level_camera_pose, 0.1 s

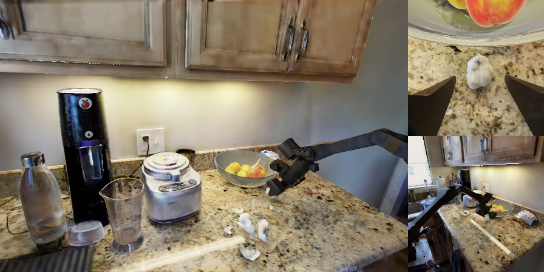R 322 462 725, -29 89 37, 79 0 61, 74. Camera 502, 2 31 95, 100 -5 0
R580615431471589537579500561074

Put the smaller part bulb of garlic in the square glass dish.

R579619433472589537579500561074
